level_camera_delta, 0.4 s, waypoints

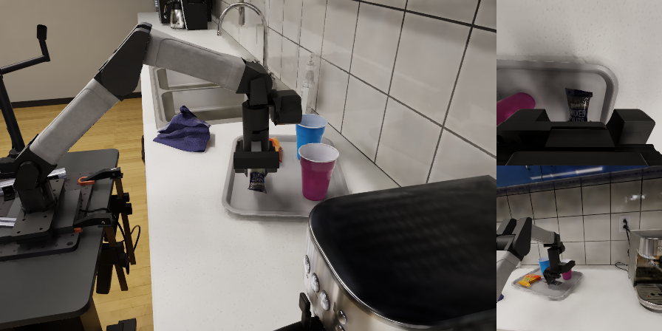R 20 467 772, 2 100 2, -100 2 1, 39. Camera 524, 0 50 86, 100 0 0

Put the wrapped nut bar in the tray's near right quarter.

R502532497499505501461
